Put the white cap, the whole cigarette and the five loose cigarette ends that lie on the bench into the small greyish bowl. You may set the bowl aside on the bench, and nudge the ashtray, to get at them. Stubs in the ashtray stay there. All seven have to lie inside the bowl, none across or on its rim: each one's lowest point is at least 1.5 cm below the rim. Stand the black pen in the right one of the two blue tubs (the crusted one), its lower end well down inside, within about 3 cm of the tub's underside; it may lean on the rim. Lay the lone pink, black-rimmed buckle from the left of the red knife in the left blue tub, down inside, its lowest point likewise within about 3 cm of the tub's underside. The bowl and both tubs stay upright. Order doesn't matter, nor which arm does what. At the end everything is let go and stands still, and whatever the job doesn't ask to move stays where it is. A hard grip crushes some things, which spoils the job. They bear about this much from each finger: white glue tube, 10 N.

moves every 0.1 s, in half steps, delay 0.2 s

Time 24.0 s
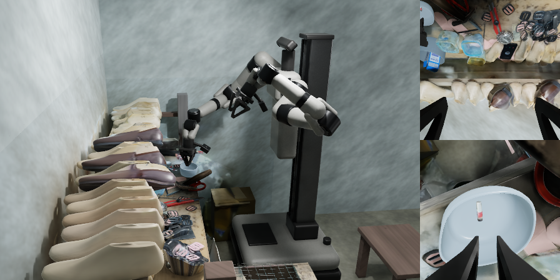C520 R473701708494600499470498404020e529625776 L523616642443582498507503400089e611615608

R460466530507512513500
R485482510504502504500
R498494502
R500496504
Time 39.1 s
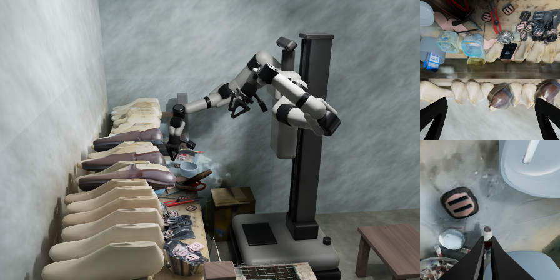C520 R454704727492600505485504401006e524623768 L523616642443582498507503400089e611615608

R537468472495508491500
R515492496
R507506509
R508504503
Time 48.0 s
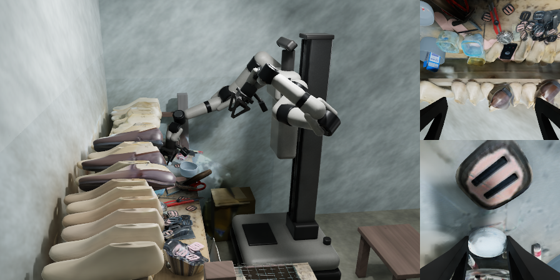C520 R445715742484599507460500408037e525626767 L523616642443582498507503400089e611615608

R531456475499476490500
R547444457500468486500
R553432440499468488500
R556430434497466490500
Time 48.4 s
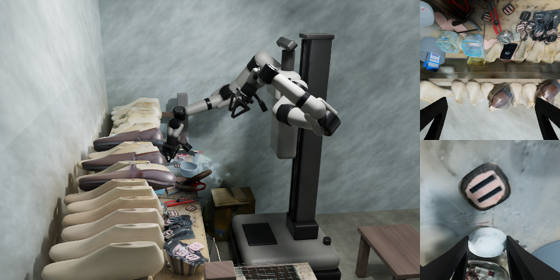C520 R448709738488599504468500405037e526625771 L523616642443582498507503400089e611615608

R557434440497466488500
R533462474501482492500
R509486495
R503500506
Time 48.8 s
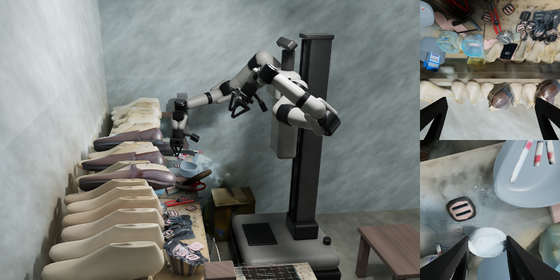C520 R460695724496600499492499400037e526620775 L523616642443582498507503400089e611615608

R505504507
R506504503
R504502500
hold
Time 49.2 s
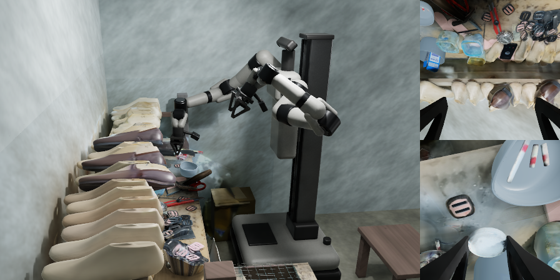C520 R460693724496600500493499400037e525619775 L523616642443582498507503400089e611615608

hold
hold
R509502491
R516504482
R521506476
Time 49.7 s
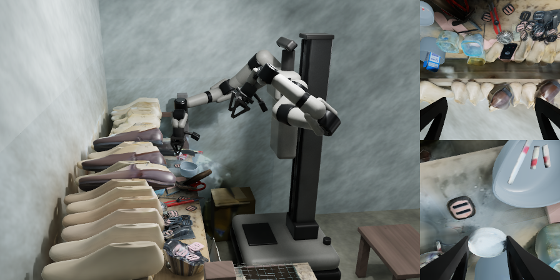C520 R461694724497600500493500400037e526619775 L523616642443582498507503400089e611615608

R516504484
R514506485
R516510484
R521512478
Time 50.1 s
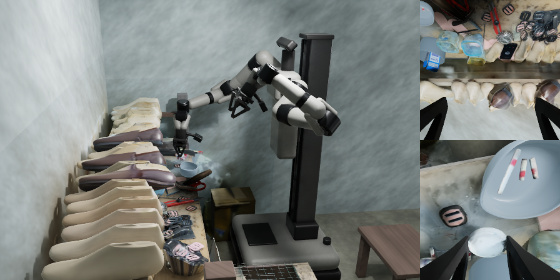C520 R464694720497600500493500400037e527621776 L523616642443582498507503400089e611615608

R521512478
R516512480
R514510481
R514514481
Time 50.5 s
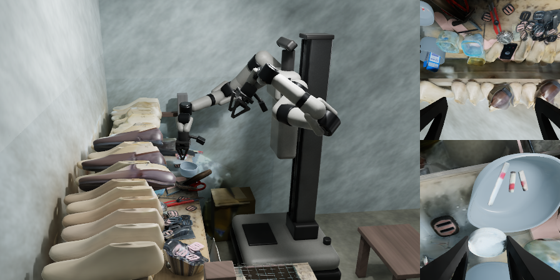C520 R468697716497600500493499400037e527622776 L523616642443582498507503400089e611615608

R512518481
R512522485
R512522479
R511518477
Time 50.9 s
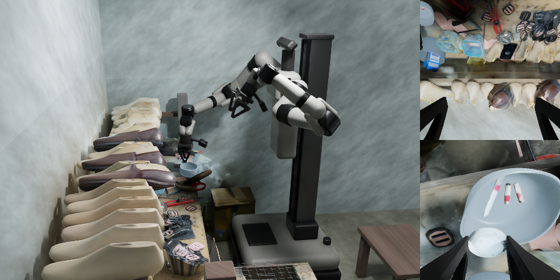C520 R470699714498600500492500400037e528624776 L523616642443582498507503400089e611615608

R508522481
R504524484
R504526486
R501524492
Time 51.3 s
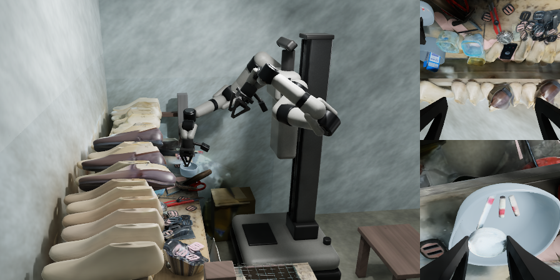C520 R473704712497600501493501400037e529627774 L523616642443582498507503400089e611615608

R501522494
R498516496
R499510494
R498504496500498502514
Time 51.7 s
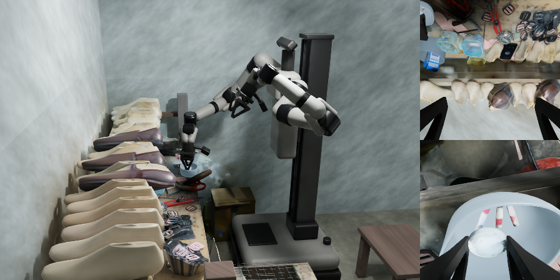C520 R474708711497600501493501400037e529629773 L523616642443582498507503400089e611615608

R496502496498498502510
R498502496498498502505
R498500496
hold
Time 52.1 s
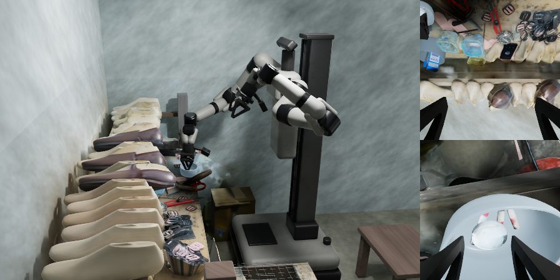C520 R474709711497600501493500400047e529630772 L523616642443582498507503400089e611615608

hold
R498470496
R500440498
R487430513503510512479
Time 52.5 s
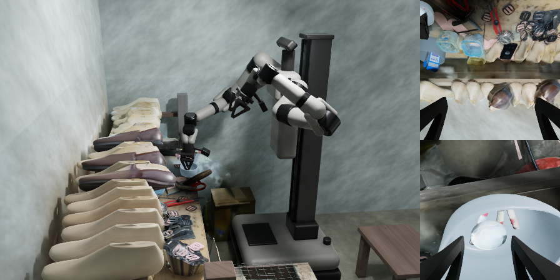C520 R474709710497600500493500400047e530629773 L523616642443582498507503400089e611615608

R468440539507522527479
R465454558509526529491
R462458568509526529500
R477476548506516517500
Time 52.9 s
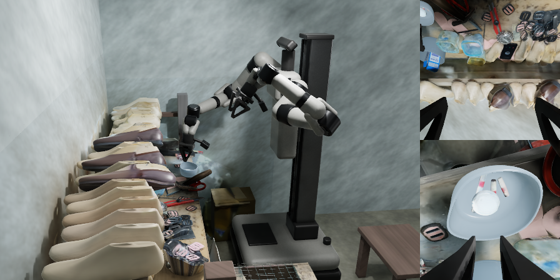C520 R470696711485599500485498401025e531625779 L523616642443582498507503400089e611615608

R494494521504506504500
R499500506
R499500506e498490502
R499500506
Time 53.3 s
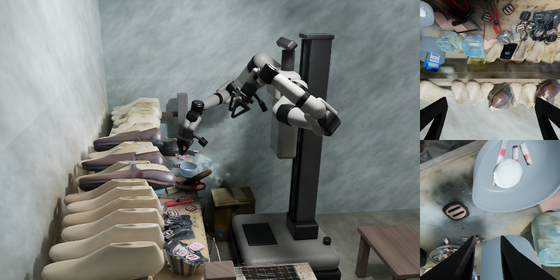C520 R466692719475597505476499403026e533623785 L523616642443582498507503400089e611615608

R500498504
R494496503
hold
hold
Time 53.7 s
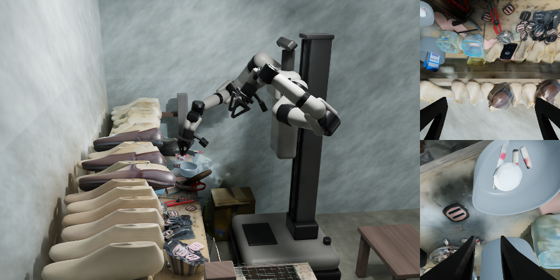C520 R467692718475597506477500403026e533623785 L523616642443582498507503400089e611615608

hold
hold
hold
hold
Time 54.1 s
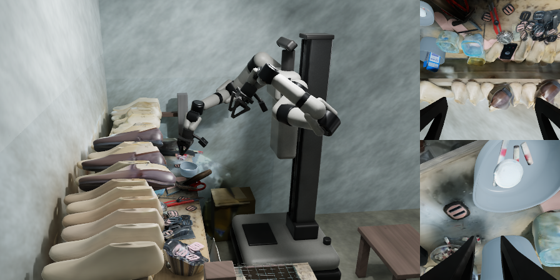C520 R466692719475597506476500403026e533622785 L523616642443582498507503400089e611615608

hold
R489502505500498502500e498500498
R462508520501498506500e495500493
R433516541501498508500e491502487
R408518564501500510500e486504482
R411524577501500508500e484504478
R433536581e485504476
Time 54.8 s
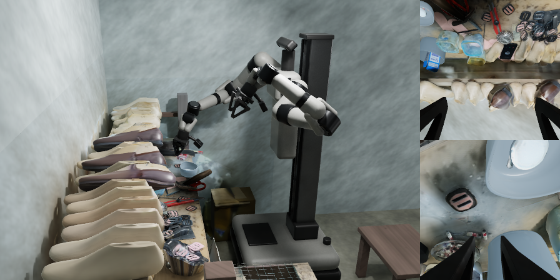C520 R457695726472596507476500403026e532622784 L523616642443582498507503400089e611615608

R457542578498498496500e485504476
R478540568497498490500e487504476
R494532550497498490500e488504481
R502520520497498494500e493502487
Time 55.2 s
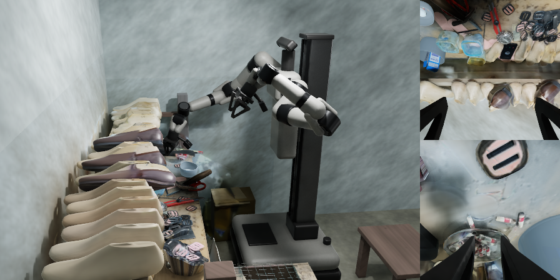C520 R444703745472596508475501403026e529623780 L523616642443582498507503400089e611615608

R500508500e497502492
R497498494
R497496494
R500498496
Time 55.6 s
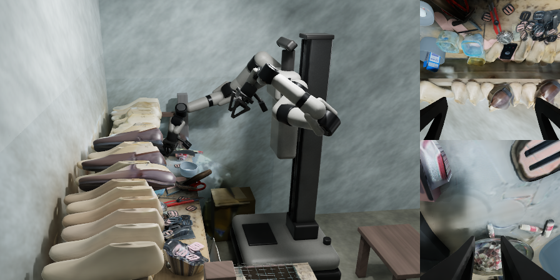C520 R444707750476597507475501403026e528623777 L523616642443582498507503400089e611615608

R500500496
R500500496
hold
hold
hold
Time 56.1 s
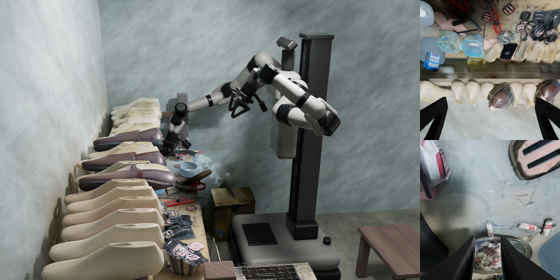C520 R444707750476597507476500403026e528623777 L523616642443582498507503400089e611615608

R500510498
R500522498
R500532500
R500536504
R500522500
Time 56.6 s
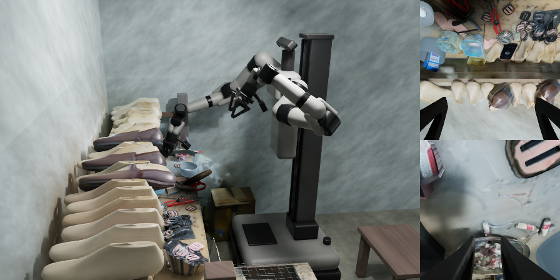C520 R443708749475596506477500403026e527624776 L523616642443582498507503400089e611615608

R500514496
R498514498
R498514504
R496510504
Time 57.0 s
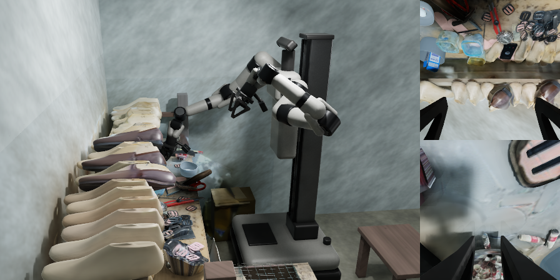C520 R442712749475597506476500403026e526625772 L523616642443582498507503400089e611615608

R494506499
R492502499
R494502497500500500487
R494502499500500500487
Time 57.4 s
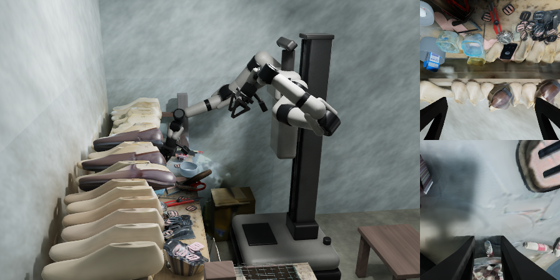C520 R442715750475597506476500403026e525625769 L523616642443582498507503400089e611615608

R498504502500500500494
R499504506
R502504504502502500494
R502504504502502500494
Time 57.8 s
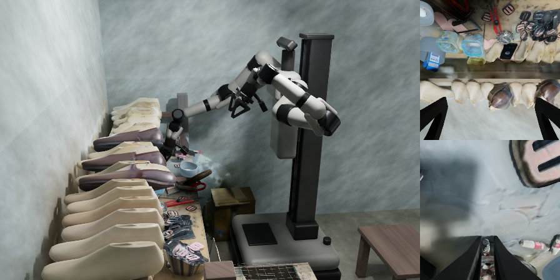C520 R441715749475597505477500403012e524624766 L523616642443582498507503400089e611615608

R499502506
R502502504
hold
hold
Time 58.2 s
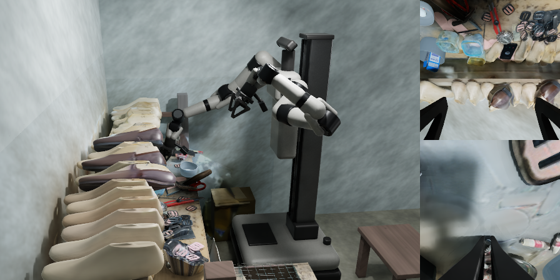C520 R440715749475597506477499403006e524624766 L523616642443582498507503400089e611615608

R512500499500500500507
R523496496
R528488503
R529482511
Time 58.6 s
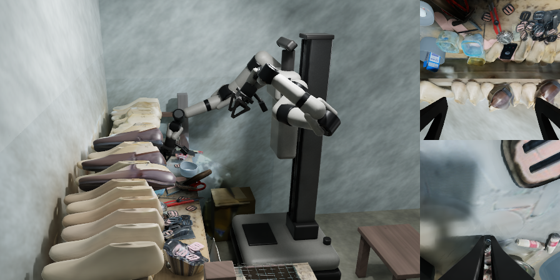C520 R442714748474597505477499403006e525625769 L523616642443582498507503400089e611615608

R531468495499514492500
R535460476496528485500
R542446452494532485500
R551440437492532485500
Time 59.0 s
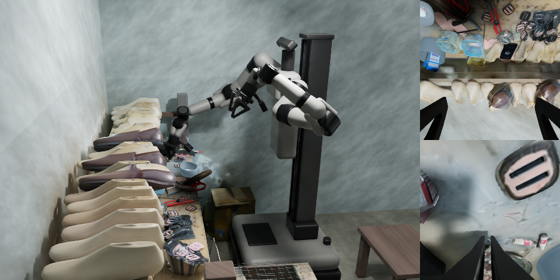C520 R447710747477597506472499404006e529626778 L523616642443582498507503400089e611615608

R560442434492532483500
R559444438494534483500
R538470466497518490500
R515494490
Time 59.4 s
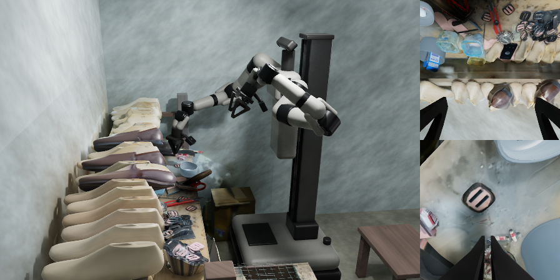C520 R457696733490599504446498416006e533626784 L523616642443582498507503400089e611615608

R505508511
R503506506
R503504506
R504504504
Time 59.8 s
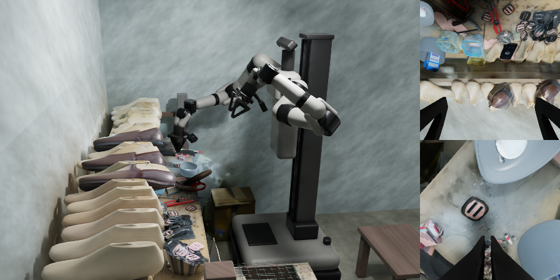C520 R460693729492600502442497418006e533626784 L523616642443582498507503400089e611615608

R504502502
R502502502
hold
hold
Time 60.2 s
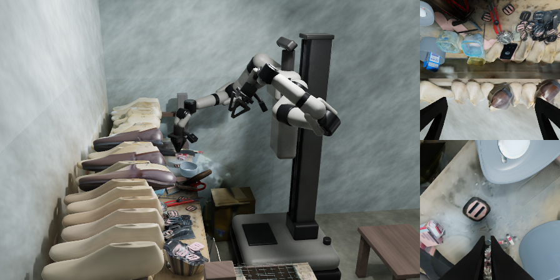C520 R460693729493600503442498418006e533626784 L523616642443582498507503400089e611615608

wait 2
R507502491498502500500
R514502479498504500500
R521504474498506498500
R514502479e494486499
